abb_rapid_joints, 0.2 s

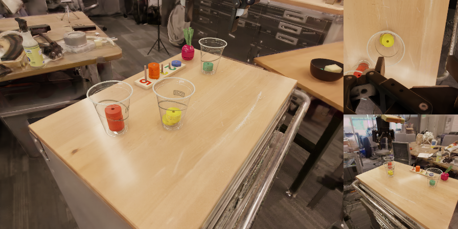R joints -7 2 17 -117 -1 119 -80, 545 101 239, 0 0 -100, -100 -3 0, 87. Camera 341 455 348, 49 -62 -62, -77 -64 4
MoveAbsJ [-6.7,2.5,17.2,-117.1,-0.5,118.9,-80.0], vmax, fine, tool0;
g_MoveTo 86.6;

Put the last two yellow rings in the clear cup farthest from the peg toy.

MoveAbsJ [-6.7,3.0,17.1,-116.7,-0.6,118.9,-79.9], vmax, fine, tool0;
g_MoveTo 86.2;
